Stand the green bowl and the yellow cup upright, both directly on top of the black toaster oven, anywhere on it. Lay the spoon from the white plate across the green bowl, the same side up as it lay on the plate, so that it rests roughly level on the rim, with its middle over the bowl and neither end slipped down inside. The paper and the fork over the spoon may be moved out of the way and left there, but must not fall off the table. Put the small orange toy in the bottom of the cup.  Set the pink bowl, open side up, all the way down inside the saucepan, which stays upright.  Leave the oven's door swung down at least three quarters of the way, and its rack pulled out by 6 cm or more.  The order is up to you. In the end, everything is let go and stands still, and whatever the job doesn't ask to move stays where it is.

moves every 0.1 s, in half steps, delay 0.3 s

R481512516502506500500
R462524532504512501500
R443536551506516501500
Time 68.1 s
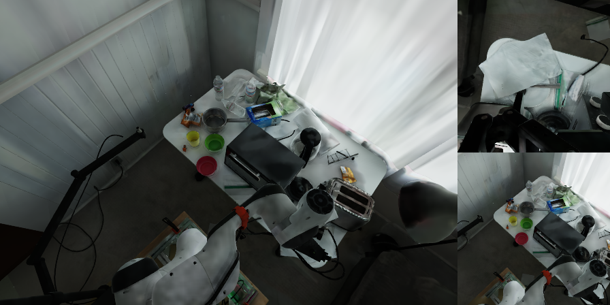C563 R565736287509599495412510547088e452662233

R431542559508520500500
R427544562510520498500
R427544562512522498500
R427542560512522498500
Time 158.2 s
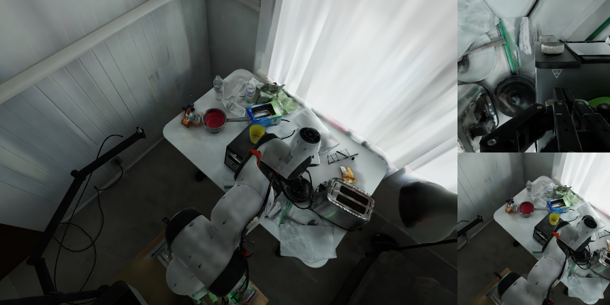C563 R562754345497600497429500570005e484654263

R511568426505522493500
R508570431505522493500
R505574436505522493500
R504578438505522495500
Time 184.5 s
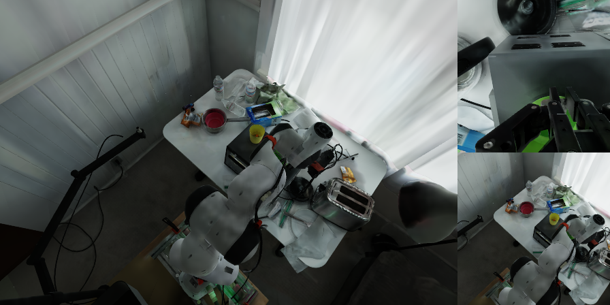C563 R572759364493600506429499429015e494658279

R491506494
R491504494
R493500495
R493498497502500500514
R493496497500500500512
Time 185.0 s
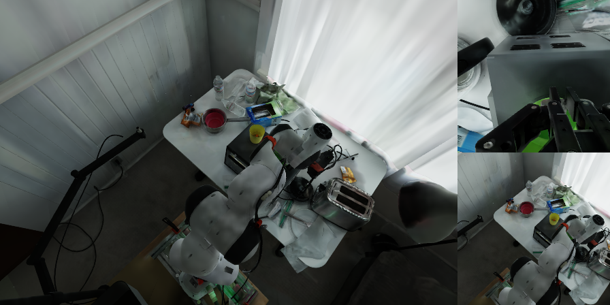C563 R572760363493600506429499429015e494658280

R495496497500500500512
R498496498500500500505
hold
hold
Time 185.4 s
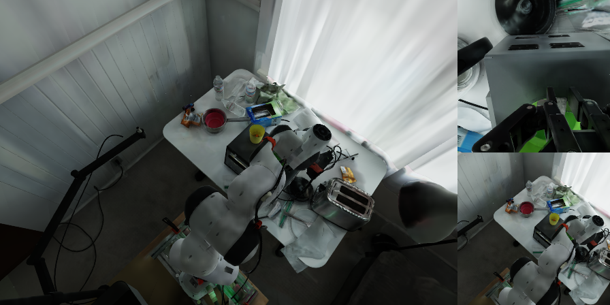C563 R572760363493600507429500429024e494658279

hold
hold
hold
hold
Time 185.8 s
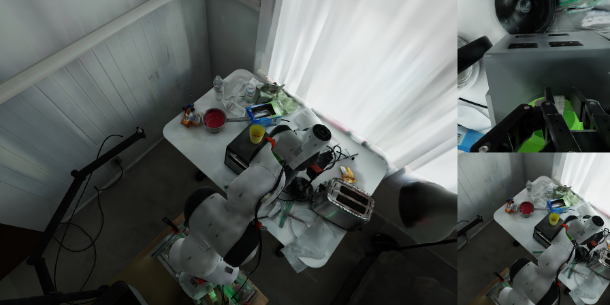C563 R571759363493599507430500429027e493657278

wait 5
R504476497
R503450495
R487428497
R469416496
R444424497496500499500
R425438501
R411456504
R403472504494500499500
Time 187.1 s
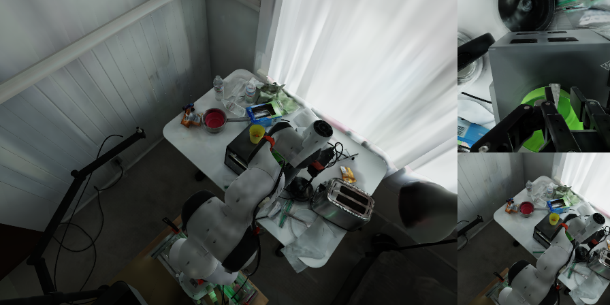C563 R570752363494600507430501429027e492657275

R400488502494500499500
R402498502494500499500
R403506504
R405510505496502499500
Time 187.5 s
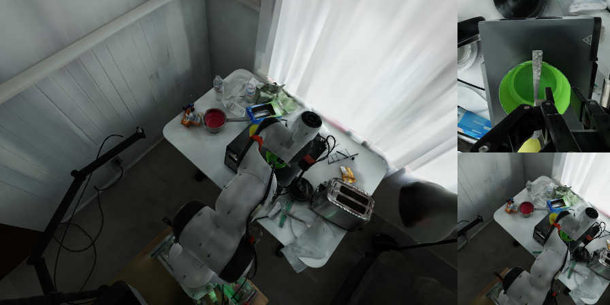C563 R558745366495600506431501428027e488655269

R407514507495502497506
R410516510497500496506
R415522511497500496505
R417526513
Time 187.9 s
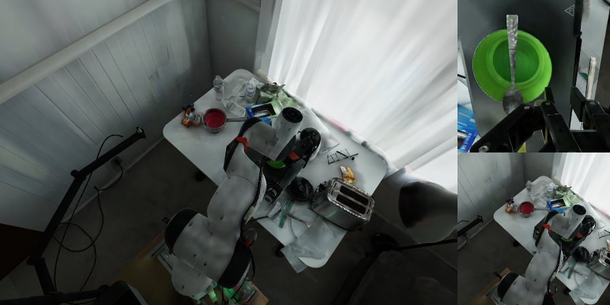C563 R544745368495600503431499428027e485654265

R421532512499502494500
R421536512
R423540512
R423542512501500496500
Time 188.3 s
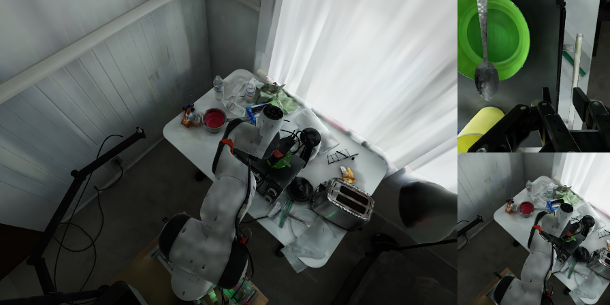C563 R530749370496600501432498427033e483654263

R427542511
R429544511499500496500
R453530508
R469536506
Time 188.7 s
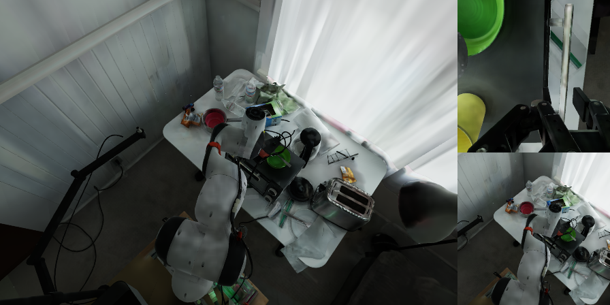C563 R518755372498600500432498427033e482654263

R483542508
R493538507
R497542507
R500540508
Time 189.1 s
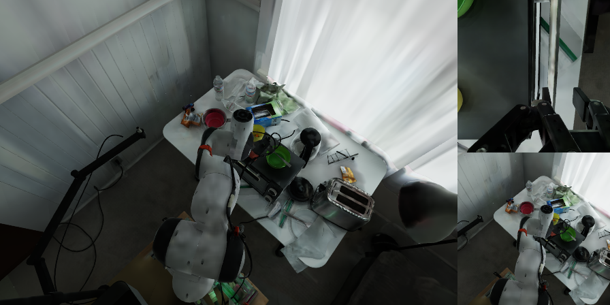C563 R510760373499600499433498426033e481654264

R500538508
R500532508
R500528508
R500524508
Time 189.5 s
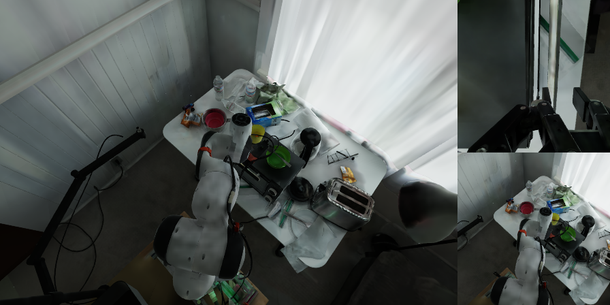C563 R509765373499600499433499426033e481654265

R502524508
R502524508
R502526508
R502520508
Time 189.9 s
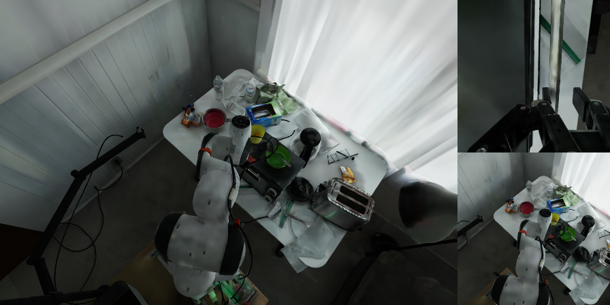C563 R509769373499600499433499426033e482654267

R502514508
R502508508
R502506508
R501506506
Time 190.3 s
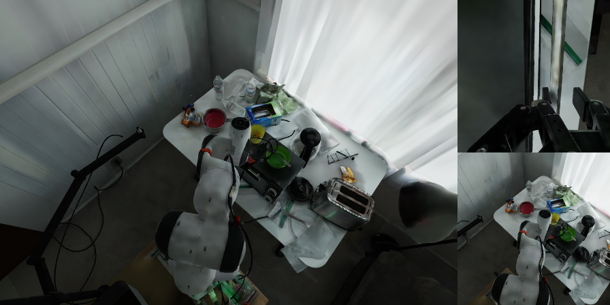C563 R509771373499600499433499426033e482654268

R501504504
hold
hold
hold
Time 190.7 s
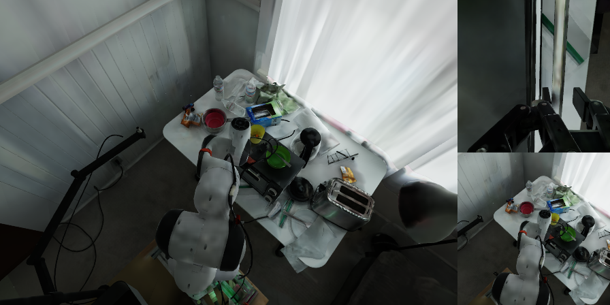C563 R509772373499600499432499427033e482654269

hold
R485500485
R471504469
R453508448
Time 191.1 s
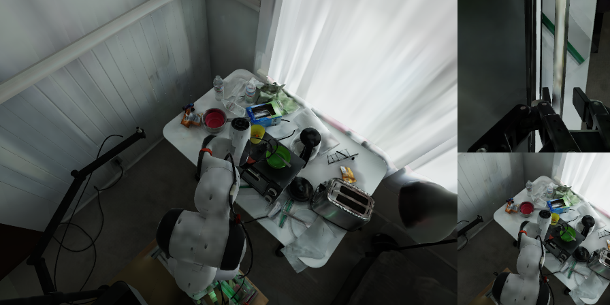C563 R509773374499600499432499427033e482654269

R441510432
R432514420
R429516414
R432522416
R434526418
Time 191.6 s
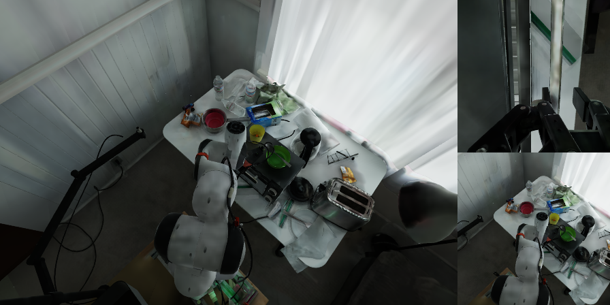C563 R504775369499600498432498427033e481654266

R439534423
R442540426
R447548431
R452552434
